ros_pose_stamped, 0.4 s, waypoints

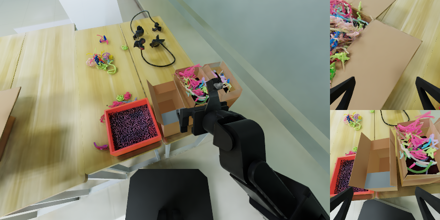R 415 -62 274, 70 34 -63, 29 -94 -18, 99. L 400 627 312, 41 53 -75, 75 -66 -6, 95. Base. Camera 219 26 623, 49 0 -87, 0 -100 0
right_pose: {position: {x: 0.4150, y: -0.0623, z: 0.2739}, orientation: {x: -0.898, y: -0.094, z: -0.405, w: 0.144}}
right_gripper: {position: 0.0995}
left_pose: {position: {x: 0.3998, y: 0.6270, z: 0.3122}, orientation: {x: -0.857, y: -0.372, z: -0.312, w: 0.172}}
left_gripper: {position: 0.0949}
base: {forward: 0.0000, left: 0.0000, turn_left: 0.000}

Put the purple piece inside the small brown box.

right_pose: {position: {x: 0.4148, y: -0.0619, z: 0.2745}, orientation: {x: -0.899, y: -0.094, z: -0.403, w: 0.144}}
right_gripper: {position: 0.0996}
left_pose: {position: {x: 0.4098, y: 0.5370, z: 0.2522}, orientation: {x: -0.889, y: -0.337, z: -0.287, w: 0.123}}
left_gripper: {position: 0.0828}
